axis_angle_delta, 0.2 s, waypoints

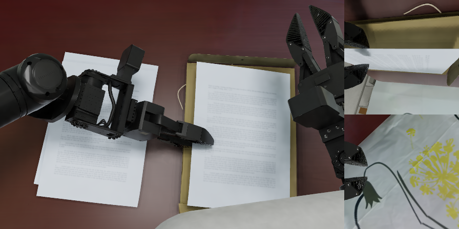R 490 -113 260, 95 27 -18, 32 -69 65, 20. L 301 18 58, -9 -86 -50, 3 -50 87, 29. Camera 145 63 875, 24 3 -97, 12 -99 0

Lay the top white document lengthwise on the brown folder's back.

right position: 0.0 0.0 0.0; rotation: -0.61 -0.53 -0.59 0.1; gripper: 2.0
left position: -0.2 0.1 -1.6; rotation: 0.78 -0.32 0.53 8.5; gripper: 3.0
